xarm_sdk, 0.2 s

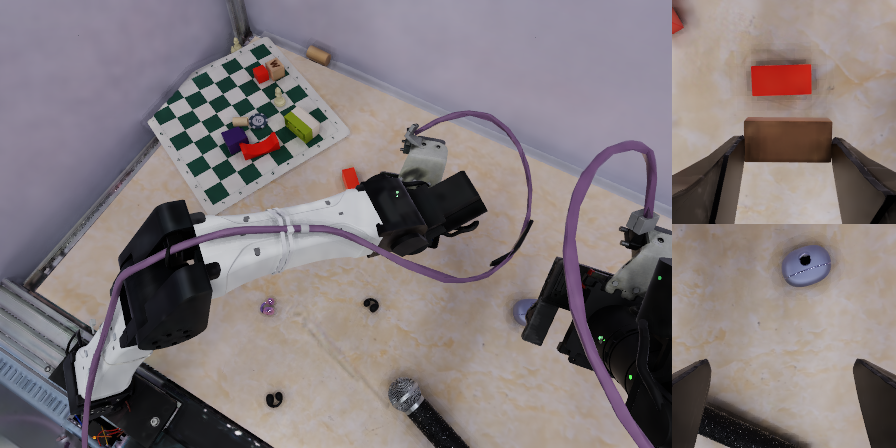R 372 -212 221, 59 11 -80, 17 -99 -1, 87. L 456 34 93, 61 17 -77, 29 -96 2, 52. Camera 142 -5 753, 35 19 -92, 49 -87 1
right.set_servo_cartesian([371.7, -212.4, 220.9, -179.5, -37.1, 9.4])
right.set_gripper_position(850)
left.set_servo_cartesian([456.0, 33.6, 93.4, 178.3, -39.4, 17.9])
left.set_gripper_position(504)

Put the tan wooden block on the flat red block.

right.set_servo_cartesian([371.6, -212.4, 220.8, -179.5, -37.0, 9.4])
left.set_servo_cartesian([457.5, 34.8, 73.4, 180.9, -41.1, 17.6])
left.set_gripper_position(105)
